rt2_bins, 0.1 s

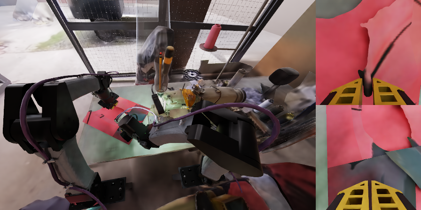R 263 128 38, 54 54 -65, 71 -71 0, 0. L 429 212 39, 21 0 -98, 74 -65 16, 8. Camera 13 7 561, 59 -13 -80, -15 -99 5

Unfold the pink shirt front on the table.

0 128 128 124 128 128 128 254 131 126 133 122 125 130 255
